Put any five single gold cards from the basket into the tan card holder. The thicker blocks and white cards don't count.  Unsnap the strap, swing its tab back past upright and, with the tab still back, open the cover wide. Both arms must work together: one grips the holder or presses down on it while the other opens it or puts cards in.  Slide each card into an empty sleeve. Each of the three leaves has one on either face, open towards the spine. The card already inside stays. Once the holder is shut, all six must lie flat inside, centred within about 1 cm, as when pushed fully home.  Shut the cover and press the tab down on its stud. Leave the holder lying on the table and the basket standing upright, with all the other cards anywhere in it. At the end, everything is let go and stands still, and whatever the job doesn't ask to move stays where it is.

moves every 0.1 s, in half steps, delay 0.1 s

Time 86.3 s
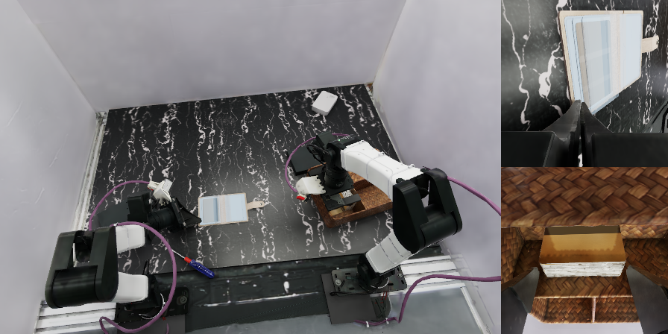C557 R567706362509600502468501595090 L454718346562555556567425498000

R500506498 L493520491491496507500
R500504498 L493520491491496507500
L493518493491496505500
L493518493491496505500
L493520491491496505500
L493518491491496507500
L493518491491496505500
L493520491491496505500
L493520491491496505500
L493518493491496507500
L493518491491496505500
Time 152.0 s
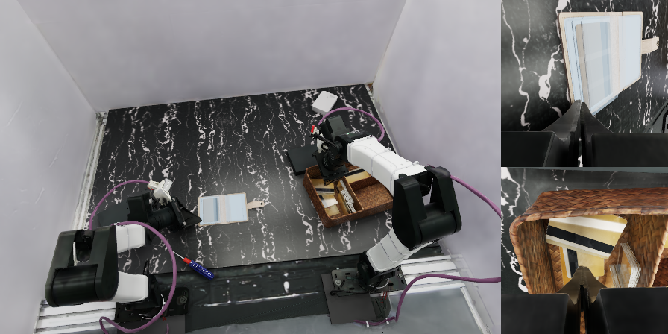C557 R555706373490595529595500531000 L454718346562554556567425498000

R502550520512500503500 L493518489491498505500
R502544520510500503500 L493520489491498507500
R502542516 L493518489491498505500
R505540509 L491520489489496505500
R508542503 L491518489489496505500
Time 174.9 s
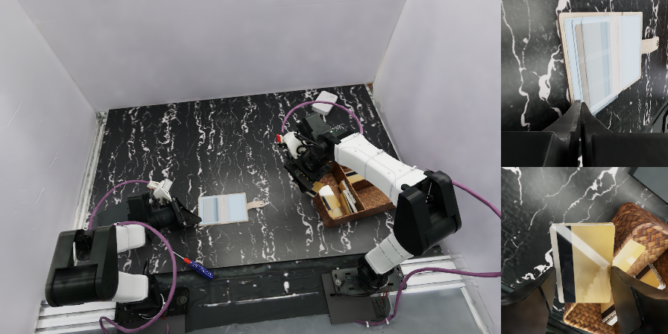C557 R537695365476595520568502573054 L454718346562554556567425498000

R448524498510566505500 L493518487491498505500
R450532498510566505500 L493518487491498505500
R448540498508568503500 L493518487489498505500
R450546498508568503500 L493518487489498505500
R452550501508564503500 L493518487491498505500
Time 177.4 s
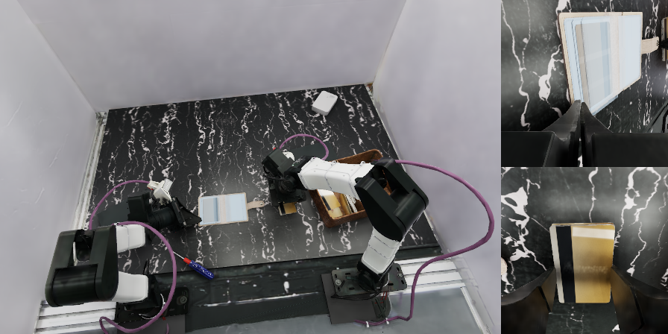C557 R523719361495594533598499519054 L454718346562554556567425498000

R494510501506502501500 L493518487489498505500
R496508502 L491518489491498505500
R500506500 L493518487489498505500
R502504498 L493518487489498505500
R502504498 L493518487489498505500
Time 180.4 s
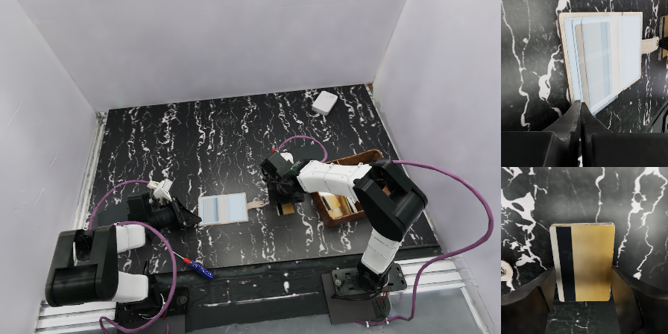C557 R521720362493593537598500519064 L454718346562554556567425498000

R508510497498500498495 L493518487489498505500
R505508494 L493518487489498505500
R505508494 L493518487489498505500
R505508494 L493520487489498505500
R505506494 L493518487489498505500
R504502496 L493518489491498505500
R504500496 L493518487491498505500
R504496496 L493518487489498505500
R504496496 L493520487489498505500
R504496496 L493520487489498505500
R505496494 L493518487491498505500
R504496496 L493518487491498505500
R504496496 L493518487489498505500
R504496496 L493518487489498505500
R504496496 L493518489491498505500
R504496496 L491520487489498505500
R504496496 L493518487489498505500
R504496496 L493518487491498505500
R504496496 L493518487491498505500
R505496494 L493520487489498505500
R503496494 L493518487489498507500
R503496494 L493518487489498505500
R502494496 L493518487489498505500
R502492498 L491518489491498505500
R500494498 L493518487489498505500
R498494500 L493518487489498505500
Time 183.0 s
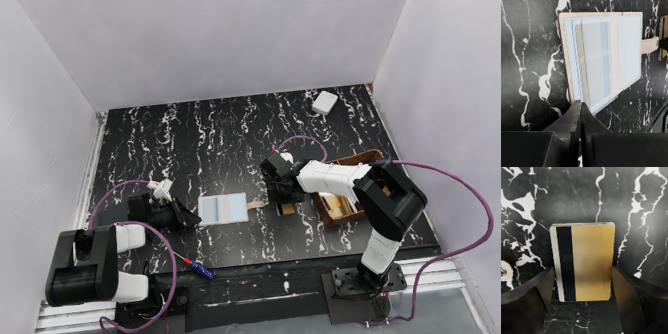C557 R522720362494593536598499518059 L454718346562554556567425498000

R496494500 L493518487489498505500
R496494502 L493518487489498505500
R496494502 L493518487489498505500
R496494504 L493518487491498505500
R496494504 L493518487489498505500
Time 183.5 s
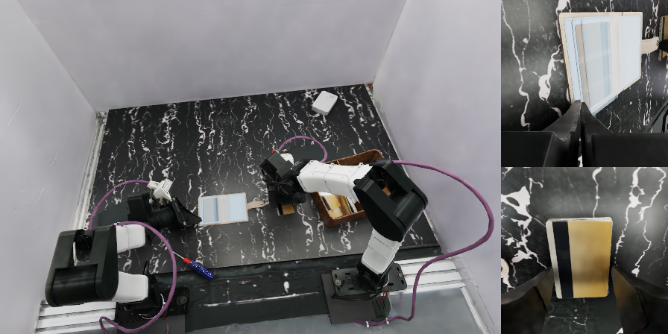C557 R523720361495594535598498518059 L454718346562554556567425498000

R495494506 L493518487489498505500
R493494505 L493518487489498505500
R493494505 L493518487491498505500
R493494505 L493520487489498505500
R493494507 L493520487489498505500
R495494508502500502492 L493518487491498505500
R493494505502500502492 L493518487489498505500
R493494505502500502494 L493518487489498505500
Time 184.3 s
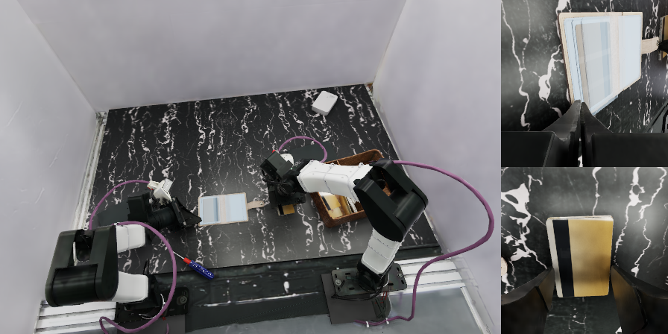C557 R523720360495594534598498519054 L454718346562554556567425498000

R493494505 L493518487489498505500
R495494508 L493518487491498505500
R495496506 L493520487489498505500
R495496506 L493520487489498505500
R496498502 L493518487491498505500
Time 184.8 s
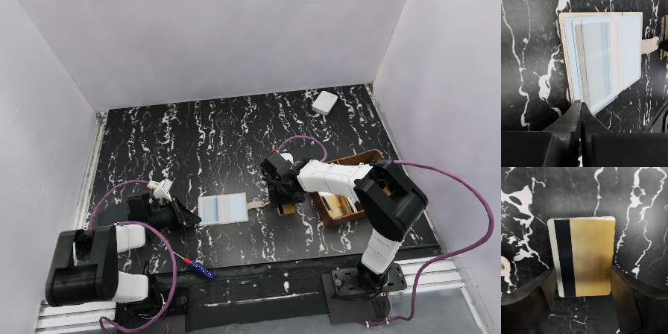C557 R523719361495594535598498519054 L454718346562554556567425498000

L493518487489498505500
L493518487489498505500
L493520487489498505500
L493518487489498505500
L493518487491498505500
L493520487489498505500
L493520487489498505500
L493518487491498505500
L493518487489498505500
L493518487489498505500
L493520487489498505500
R500492500 L493518487489498505500
R500484500 L493518487489498505500
R500476498 L493520487489498505500
R502468496 L493518487489498505500
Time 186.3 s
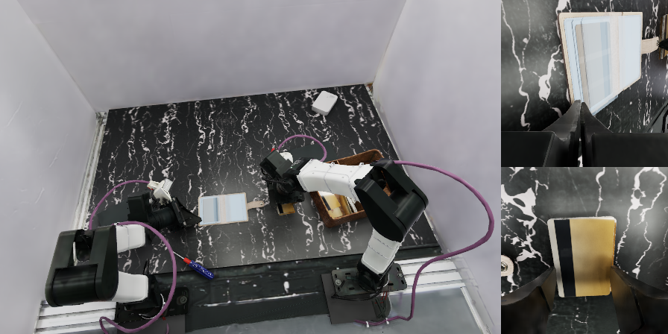C557 R522718361494593535598499519054 L454718346562554556567425498000

R505468494 L493518487489498505500
R507470491 L493520487489498507500
R507482491 L493518487489498505500
R509492491 L491518487491496505500
R509498493 L491518487489496505500
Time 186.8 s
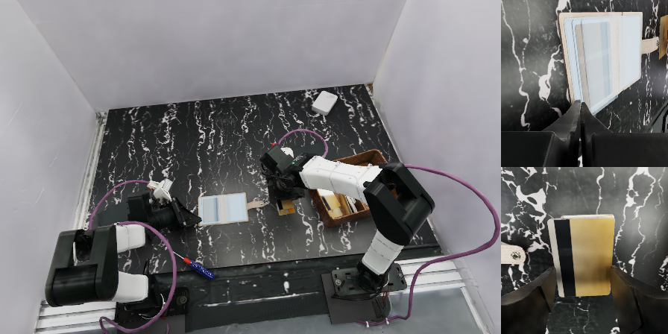C557 R522713362493593536598500519054 L454718346562554556567425498000

R509500493 L493518487491498507500
R505500494 L493520487489498505500
R505500494 L493518487489498505500
R504500496 L491518487489498505500
L493518487489498505500
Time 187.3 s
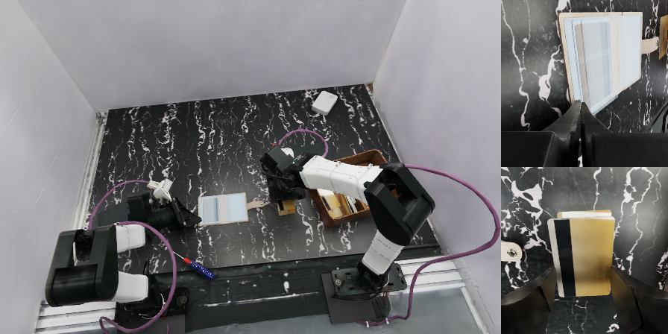C557 R522713361494593535598499519054 L454718346562554556567425498000

L493520487489498505500
L493520487489498505500
L493518487489498505500
L493518487489498505500
L493518487491498505500
R500470502498488498500 L493518487491498505500
R500440504497476494500 L493520487489498505500
R501414506495464491500 L493518487489498505500
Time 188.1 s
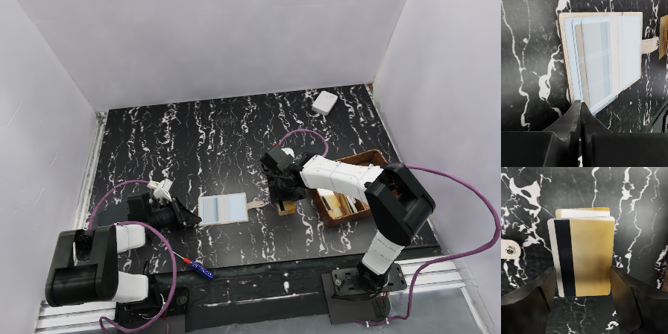C557 R522710361494594534598498521054 L454718346562554556567425498000

R506404505493458489500 L493518487491498505500
R534428500490452483500 L493520487489498505500
R557452498486448478500 L493520487489498505500
R580478501483444474500 L493518487489498505500
R592490508483440476500 L493518487489498505500
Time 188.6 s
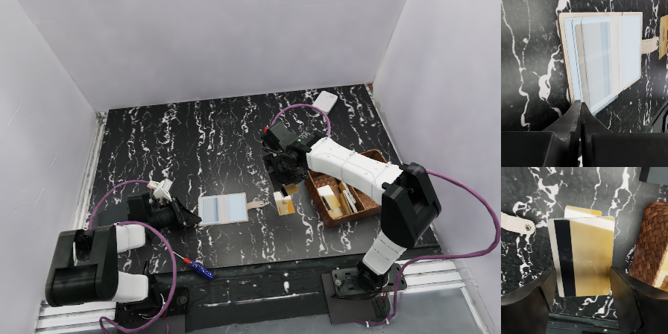C557 R525694365491595531590495543054 L454718346562554556567425498000

R595492515484436478500 L493518487489498505500
R593494516486432480500 L493518487489498505500
R589490518488430483500 L493520487489498505500
R584488519488430485500 L493520487489498505500
R584488521488430485500 L493518487489498505500
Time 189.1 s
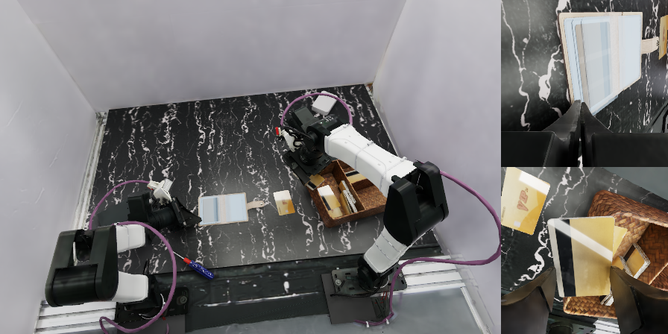C557 R542692370494597523574489567054 L454718346562554556567425498000

R584490521488430485500 L493518487489498505500
R584494521486430484500 L493518487489498505500
R584498519484430484500 L493518487489498505500
R578504519482430484500 L493518487489498505500
R574512518480430484500 L493518487489498505500
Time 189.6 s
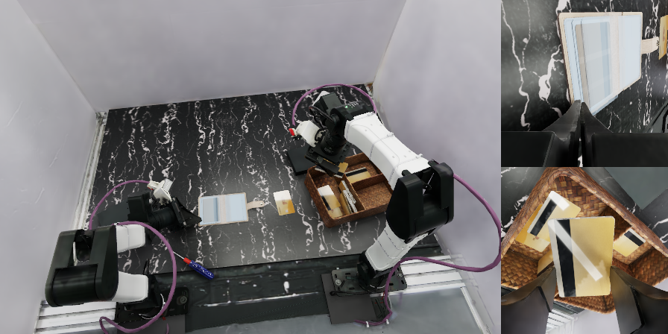C557 R561686376496598518544486589054 L454718346562554556567425498000

R570524518478430483500 L493518487489498505500
R568530518475430485500 L493518487491498505500
R566532519477432485500 L493518487489498505500
R564532519477432485500 L493518487489498505500
R543528513481448490500 L493518487489498505500
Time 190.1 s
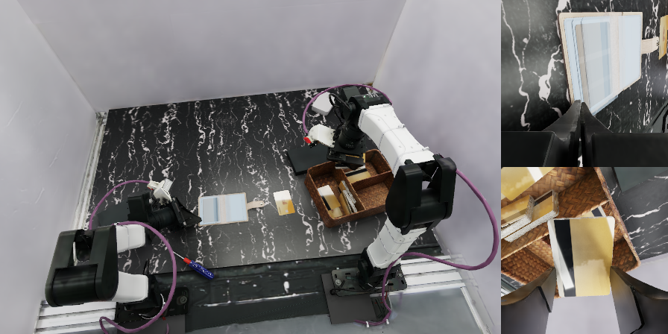C557 R575687381500600510511491599054 L454718346562554556567425498000

R541526511483452488500 L493518487489498505500
R539526510483456488500 L493518487489498505500
R543526511483458488500 L493520487489498505500
R536528506485468490500 L493518487491498505500
R530528503485470490500 L493518487489498505500
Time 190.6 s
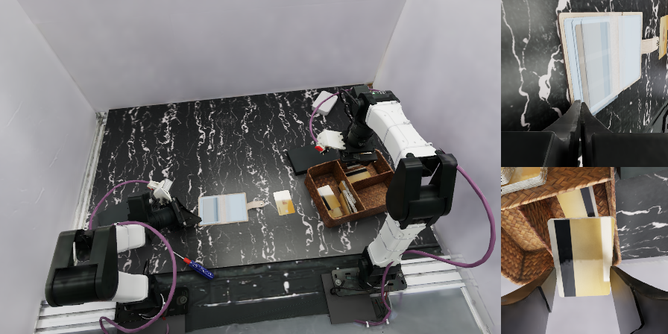C557 R581688383503600507490493599054 L454718346562554556567425498000

R524526501485474492500 L493518487489498505500
R524526501485476492500 L493518487489498505500
R526528501485478492500 L493518487489498505500
R524528501485478492500 L493520487489498505500
R522526500485480492500 L493518487489498505500
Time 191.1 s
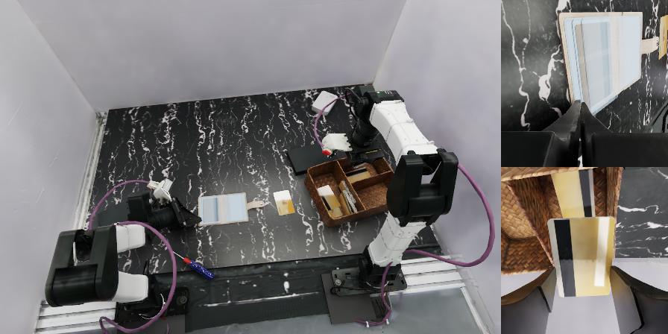C557 R585689385505600506476496597054 L454718346562554556567425498000

R522526500485480494500 L493518487491498505500
R516526498487484494500 L493518487491498505500
R513526495486488496500 L493520487489498505500
R507526495486492496500 L493518487489498505500
R505526492486494498500 L493518487489498505500
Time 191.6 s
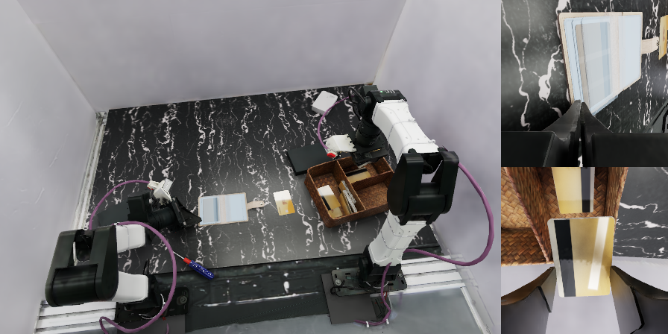C557 R587689386507600505470497595054 L454718346562554556567425498000

R505526492486496498500 L493518487491498505500
R505526492488496499500 L493520487489498505500
R505522492490498499500 L493518487489498505500
R505514492492498499500 L493518487489498505500
R503506492 L493518487489498505500
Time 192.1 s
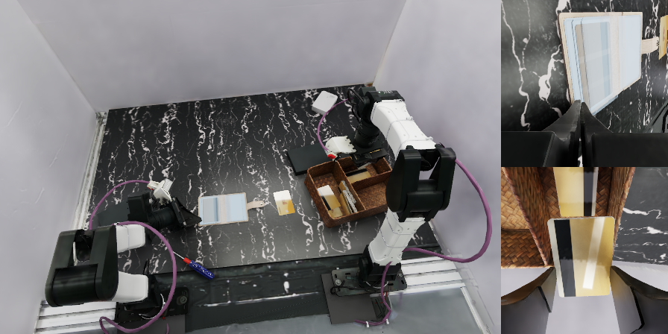C557 R588691386507600502468500595054 L454718346562554556567425498000

R501506494 L493518487489498505500
R500504496 L493518487489498505500
L493520487489498505500
L493520487489498505500
L493518487489498505500
R500522496 L493518487489498505500
R500542496 L493518487491498505500
R499564494 L493518487489498505500
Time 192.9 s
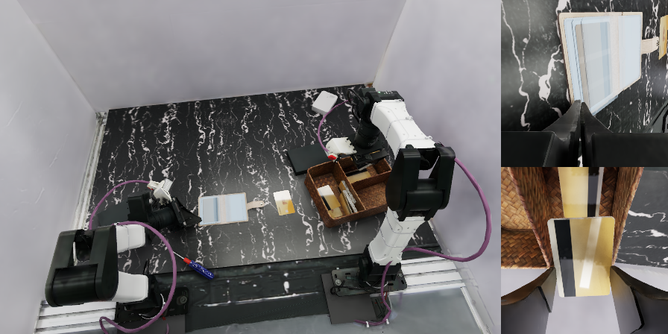C557 R588693385507600499468503595054 L454718346562554556567425498000

R498568498 L493520487489498505500
R499548508508500501500 L493520487489498505500
R498540514510500499500 L491518487489496505500
R498536516510500499500 L493518487491498505500
R498530514508500501500 L493518487489498505500
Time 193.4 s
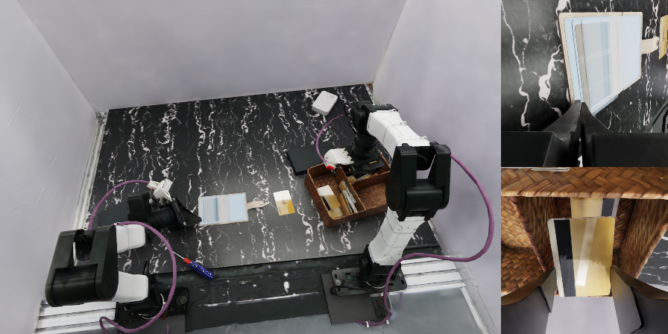C557 R588702382508600497468505595054 L454718346562554556567425498000

R497530510 L493520487489498505500
R497528510 L493518487489498505500
R497530508 L493518487489498505500
R497524506 L493518487489498505500
R497524508 L493518487491498505500
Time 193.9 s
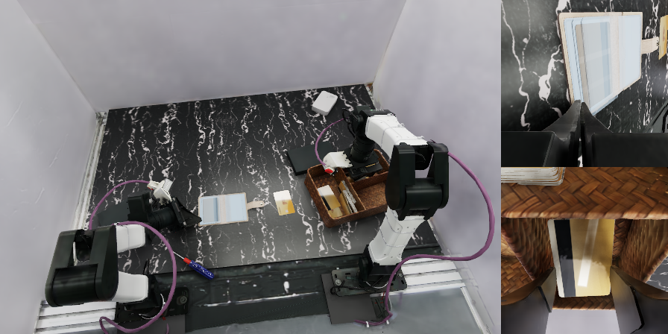C557 R589707383508600498468504595054 L454718346562554556567425498000

R497524506 L493518487489498505500
R498526504 L493520487489498505500
R496528504 L493518487489498505500
R496520504502500500506 L493518487491498505500
R495514506502500500506 L493518487491498505500
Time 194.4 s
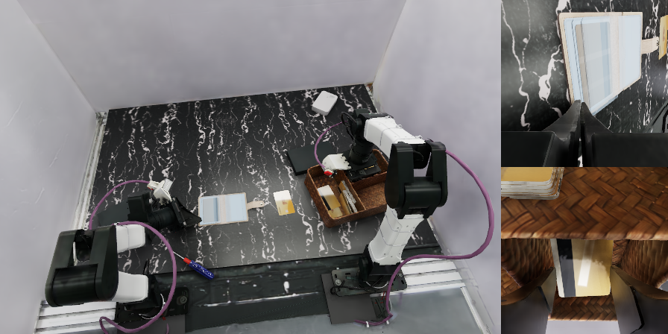C557 R589710383508600499468504595054 L454718346562554556567425498000

R496510504502500500505 L493518487489498505500
R496508504 L493518487489498505500
R498508504 L493518487489498505500
R496508504 L493518487491498505500
R498508504 L493518487489498505500
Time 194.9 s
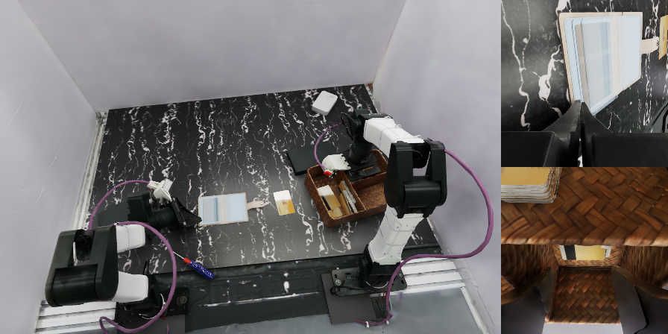C557 R589710383508600499468503595059 L454718346562554556567425498000

R498506500 L493520487489498505500
L493518487489498505500
L493518487489498505500
L493518487489498505500
L493520487489498505500
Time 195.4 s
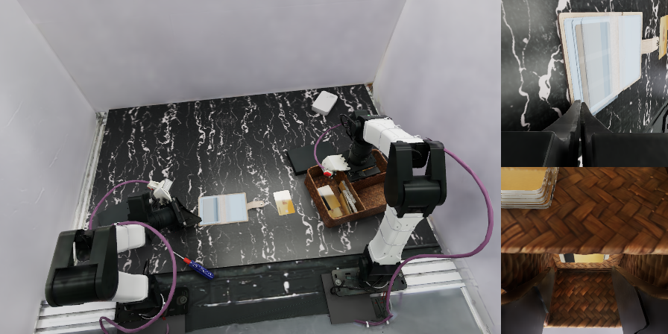C557 R589711384508600499468503595059 L454718346562554556567425498000

L493518487489498505500
L493518487491498505500
L493518489491498505500
L493518487489498505500
L493518487489498505500
L493518487489498505500
L491518487489498505500
R500468500 L493518487491498505500
R500438500 L493518487491498505500
R500406504 L493518487489498505500
R499382506 L493518487489498505500
R472392501507502507531 L493520487489498505500
R443412492507504513531 L493518487491498505500
R423434485504506519523 L493518487491498505500
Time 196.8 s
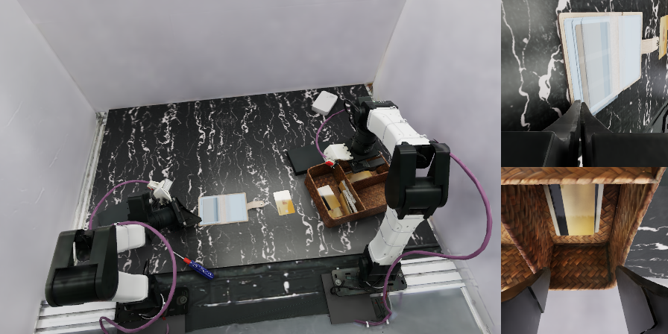C557 R588698386508600501470501595089 L454718346562554556567425498000

R399448487503504525500 L493520487489498505500
R391452488505506529500 L493518487489498505500
R393454486507506531500 L493518487489498505500
R391458484506508533500 L493518487489498505500
R389460482506508533500 L493520487489498505500
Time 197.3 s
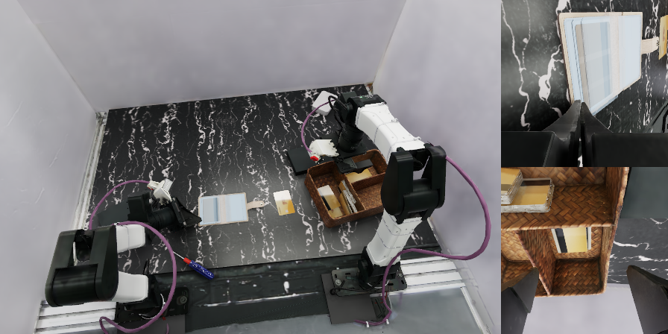C557 R573694384498600501471499596090 L454718346562554556567425498000

R391464482504508533500 L493518487491498505500
R390472478502508534500 L493520487489498505500
R390478476502508534500 L493518487489498505500
R390480472502506534500 L493520487489498505500
R391490468500506536500 L493518487489498505500
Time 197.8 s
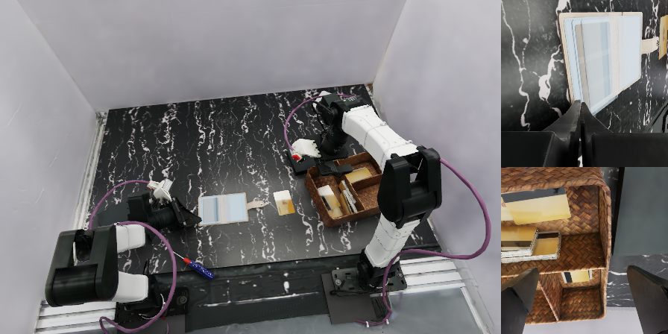C557 R556693379486599499475497597090 L454718346562554556567425498000

R394502462498504536500 L493518487489498505500
R397508463496506536500 L493518487491498505500
R398512461494504534500 L493520487489498505500
R396512460494504536500 L493518487489498505500
R400512461494504534500 L493518487489498505500
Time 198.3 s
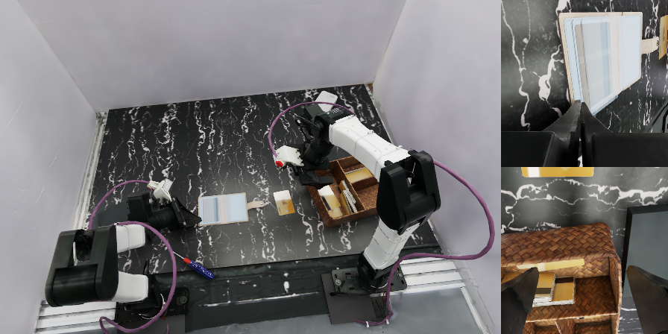C557 R540698370473596494478500598090 L454718346562554556567425498000

R402518457494502534500 L493518487491498505500
R408516462494502534500 L493518487489498505500
R415514465495502532500 L493520487489498505500
R424506474497502530500 L493518487489498505500
R443506488501500526500 L493520487489498505500
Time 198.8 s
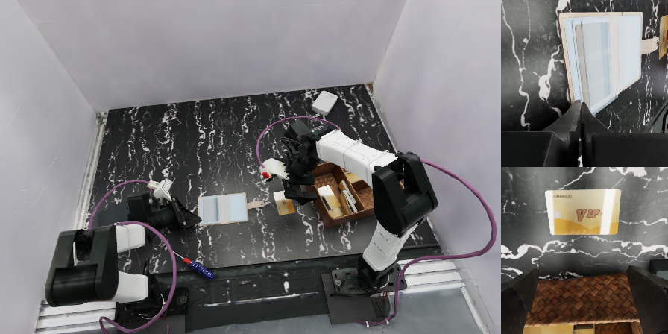C557 R528706361464593488481505598090 L454718346562554556567425498000

R458506497504500523500 L493520487489498505500
R470508503504498519500 L493518487489498505500
R471504505504498517500 L493518487489498505500
R473502507504496517500 L493518487489498505500
R475504505504496517500 L493518487489498505500
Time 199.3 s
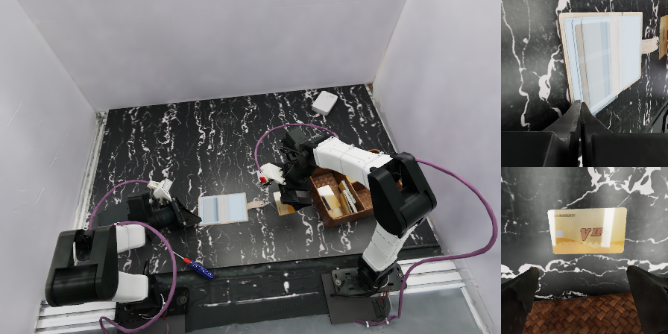C557 R527710360461591489481504598090 L454718346562554556567425498000

R477506504502496514500 L493518487489498505500
R479508504502496514500 L493518487489498505500
R479504506503496512500 L493518487489498505500
R479502506501496512500 L493518487489498505500
R477498504501496512500 L493518487489498505500
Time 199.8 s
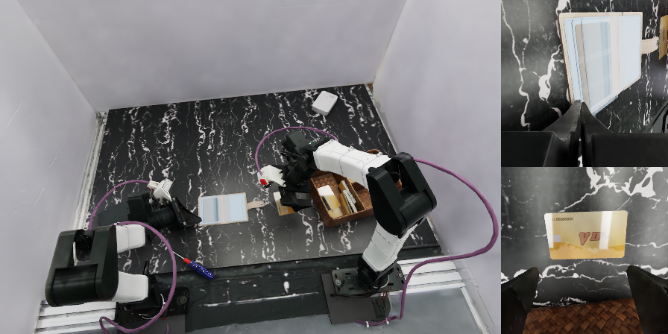C557 R526712360460591490481503598090 L454718346562554556567425498000

R479496504501496512500 L493520487489498505500
R480498502499496512500 L493518487489498505500
R482498502499496512500 L493520487489498505500
R482498500499496512500 L493518487489498505500
R482498500499496510500 L493518487489498505500
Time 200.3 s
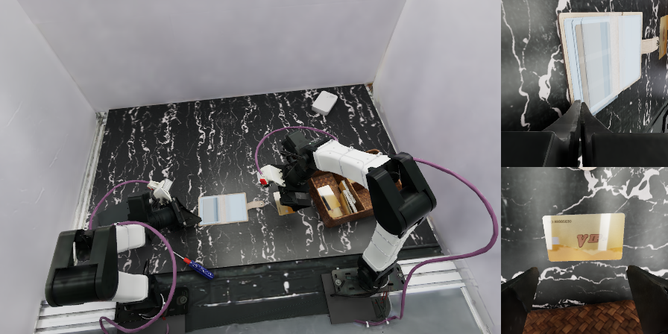C557 R525712361458590490481502598090 L454718346562554556567425498000

R488498501499498506500 L493520487489498505500
R492500501 L491518487491498505500
R498500502 L493518487489498505500
L493518487489498505500
L493518487489498505500
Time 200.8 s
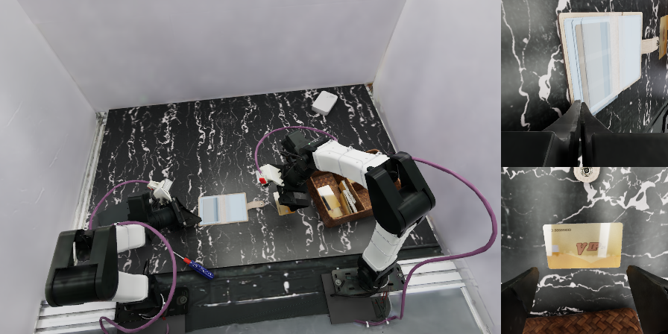C557 R524712361455589489480502598090 L454718346562554556567425498000

L493518487489498505500
R502510500 L493518487491498505500
R504518500 L493518487489498505500
R506524501 L493520487489498505500
R506522501 L493518487489498505500
R504520500 L493518487489498505500
R502518502 L493518487491498505500
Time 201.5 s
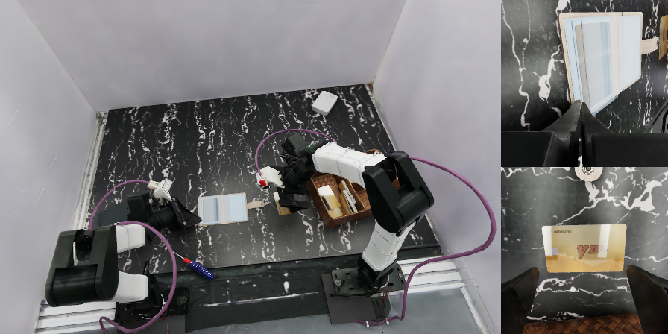C557 R524715360455589489480502598090 L454718346562554556567425498000

R504520500 L493518487489498505500
R504522500 L493518487491498505500
R504520500 L493518487489498505500
R504514502 L493518487489498505500
R504508502 L493518487489498505500
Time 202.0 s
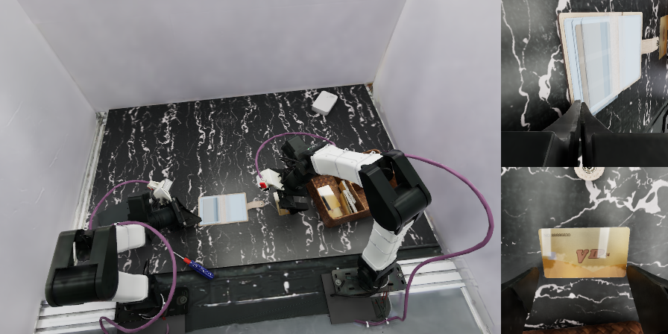C557 R524718360455589489480502598090 L454718346562554556567425498000

R504504502 L493518487491498505500
R504504500 L493518487489498505500
R504504500 L493520487489498505500
R504504498 L493518487489498505500
R504502500 L493518487491498505500
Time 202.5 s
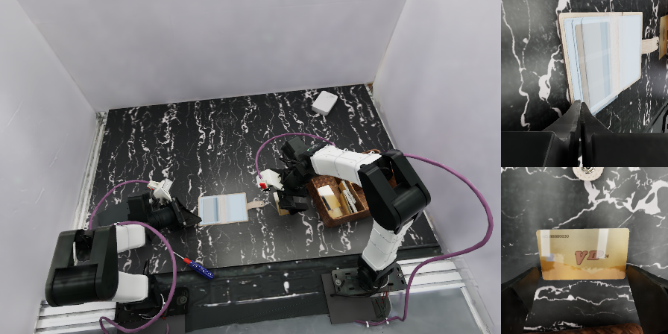C557 R524718361455589489480502598090 L454718346562554556567425498000

R504502500 L493520487489498505500
L493518487489498505500
L493518487489498505500
L493518487489498505500
L493520487489498505500
L493520487489498505500
R500504500 L493518487489498505500
R500508500 L493518487491498505500
R500512500 L493518487491498505500
R500514500 L493520487489498505500
R500512500 L493518487489498505500
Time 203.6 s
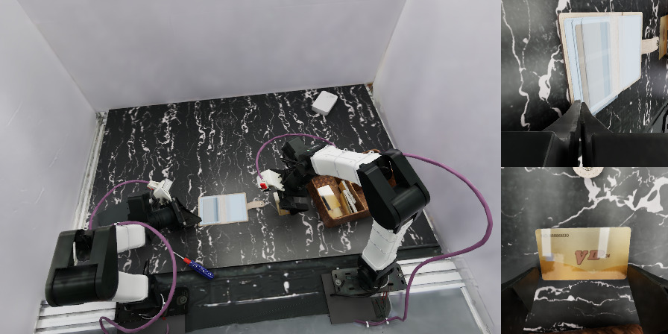C557 R524719361455589489480502598090 L454718346562554556567425498000

R502512498 L493518487489498505500
R502512496 L493518487489498505500
R504512496 L493520487489498505500
R505510494 L493520487489498505500
R505512494 L493518487489498505500
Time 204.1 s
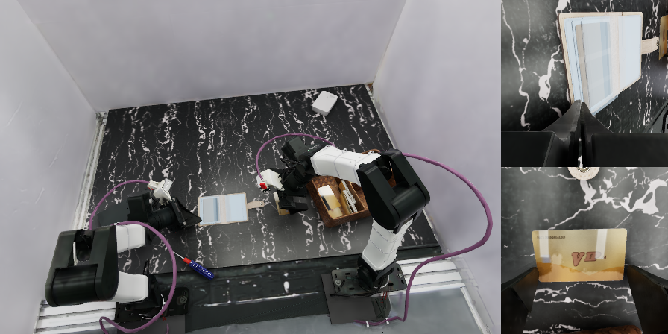C557 R524719361454588490480501598090 L454718346562554556567425498000

R505510494 L493518487489498505500
R505510494 L493518487489498505500
R505510494 L493518487489498505500
R505510494 L493518487489498505500
R505510494 L493520487489498505500
R505510494 L493520487489498505500
R505510494 L493520487489498505500
R505510494498500498490 L493518487489498505500
R505510494498500498490 L493518487489498505500
R505510494498500498493 L493518487489498505500
R507510493 L491518489491496505500
R507510493 L491520487489496505500
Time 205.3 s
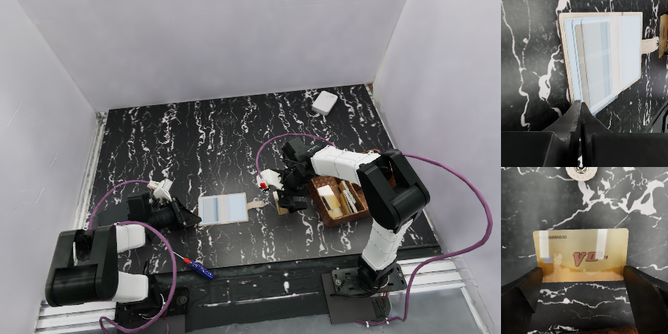C557 R524719362454588491480500598082 L454718346562554556567425498000

R507510493 L493520487489498507500
R507510493 L493518487489498505500
R507510493 L493518487489498505500
R507510491 L491520487489498505500
R505510492 L493518487489498505500
R505510492 L493518487489498505500
R507510493 L493518487489498505500
R507510493 L493518487491498505500
R507510493 L493518487489498505500
R507510493 L493518487489498505500
R507510493 L493520487489498505500
R505510492 L493518487491498505500
R507510493 L493518487489498505500
R507510493 L493518487489498505500
R507500493 L493518487489498505500
R507488493 L493518487489498505500
R505478492 L493518487489498505500
R507466493 L493518487491498505500
R507468493496500496509 L493518487491498505500
R505468494498500498509 L493518487489498505500
R500468500500500498507 L493518487489498505500
R500470502 L493518487489498505500
R500470504 L493518487491498505500
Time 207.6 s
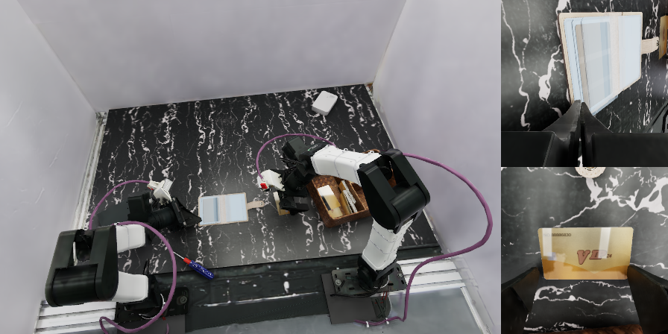C557 R524719360455588488480503598090 L454718346562554556567425498000

R499470506 L493518487489498505500
R497470508 L493520487489498505500
R495474511508500503500 L493518487489498505500
R495480511508500503500 L493518487489498505500
R495488508506500503500 L493518487491498505500
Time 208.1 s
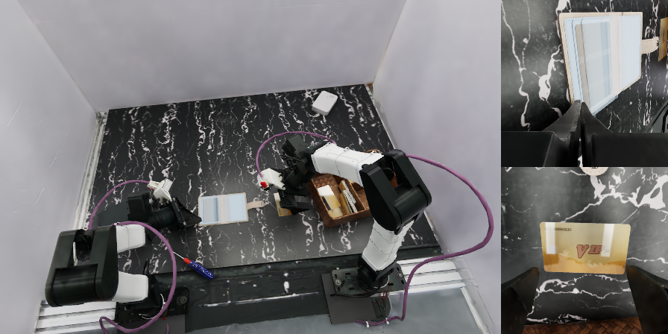C557 R525716360456589487480504598090 L454718346562554556567425498000

R497498506 L493520487489498505500
R498502504 L493518487489498505500
R500502504 L493518487491498505500
R498502502 L493518487489498505500
R498502502 L493518487489498505500
R498502502 L493518487489498505500
R498502502 L493520487489498507500
L493520487489498505500
L493518487489498505500
L493518487489498505500
L493518487489498505500
L493518487489498505500
L491518487489496505500
